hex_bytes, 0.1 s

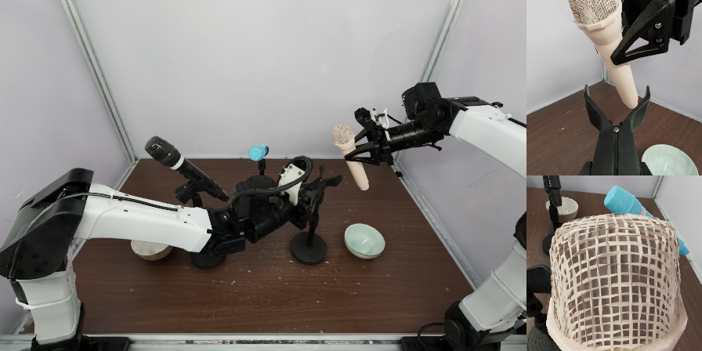R 218 347 525, -85 48 21, 13 -19 97, 34. L 115 390 427, 75 8 66, 66 1 -75, 29. Camera 645, 0 63 78, 100 0 0

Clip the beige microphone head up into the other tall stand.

84A7CF8107FF8517F6FFF800800800800800800FFF
